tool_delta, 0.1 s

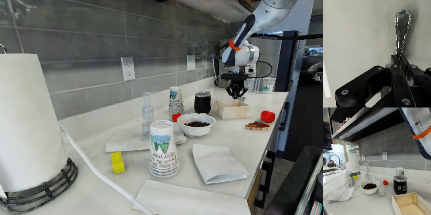R 448 276 948, 1 100 1, -72 0 69, 8. Camera 302, -2 30 96, 100 6 0

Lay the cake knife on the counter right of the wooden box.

R499501507500500501522
